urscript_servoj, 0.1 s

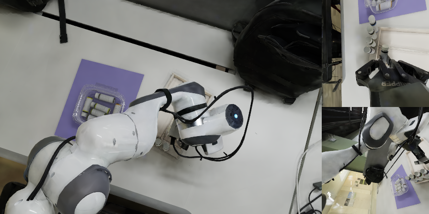R joints 5 50 -41 -101 48 109 36, 499 -239 81, -17 38 -91, 97 -8 -22, 22. Camera 353 -221 1334, 18 6 -98, 29 -96 -1
servoj([0.0857, 0.8812, -0.7138, -1.7605, 0.8319, 1.9061, 0.6361])
rq_move(192)

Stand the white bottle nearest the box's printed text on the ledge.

servoj([-0.1425, 0.9232, -0.6121, -1.6264, 0.8847, 1.6823, 0.4719])
rq_move(254)
